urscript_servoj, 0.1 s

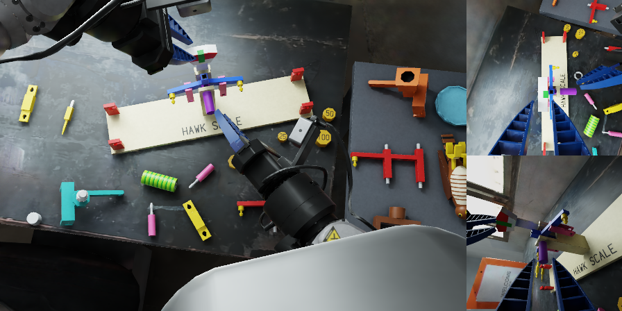R joints 2 -25 41 -106 75 20 69, 408 -41 119, 91 37 -17, -2 -38 -92, 24. L joints -98 36 -94 -50 -45 -61 -21, 500 -5 210, 0 -50 -87, -100 3 -1, 24. Camera 126 7 869, 28 -7 -96, -23 -97 0
servoj([0.0372, -0.4424, 0.7197, -1.8505, 1.3126, 0.3442, 1.1979]) # right
rq_move(196) # right
servoj([-1.7140, 0.6296, -1.6380, -0.8674, -0.7785, -1.0680, -0.3670]) # left
rq_move(194) # left

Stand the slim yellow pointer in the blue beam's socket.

servoj([-1.7117, 0.6382, -1.6269, -0.8712, -0.7839, -1.0758, -0.3760]) # left
rq_move(195) # left
